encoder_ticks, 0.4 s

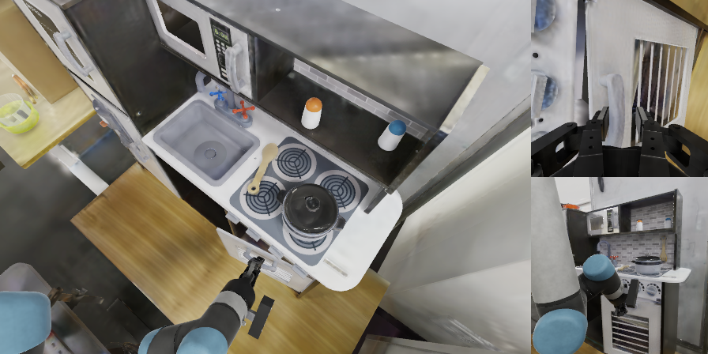R joints -220 -42 123 -202 -55 46, 608 -148 136, 68 17 -71, -69 -18 -70, 30. Camera 520 -252 914, 35 30 -89, 65 -76 0
-450,1574,3452,-254,1418,2568,30

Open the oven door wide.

-557,1456,3373,328,1439,1973,30
